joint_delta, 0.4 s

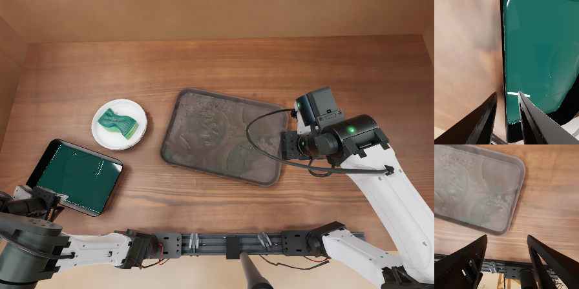R joints 18 75 67 -68 0 17, 248 -167 179, 23 7 -97, 3 -100 -7, 64. L joints 72 104 62 -51 14 3, 129 521 38, 22 -12 -97, 91 -34 24, 35. Camera 61 32 794, 31 1 -95, -2 -100 -1

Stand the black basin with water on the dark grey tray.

R500500500500500500501 L500503500511500499465
